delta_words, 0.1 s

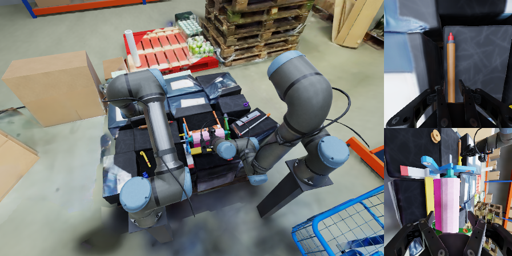R 99 940 640, -18 69 70, -15 -72 68, 87. L -289 1108 907, 0 100 0, 22 0 -97, 40. Camera 1146, -1 79 61, 100 1 0

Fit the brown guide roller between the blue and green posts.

R right 0 tipaway 0 open 1 L down 8 tipaway 0 open 1
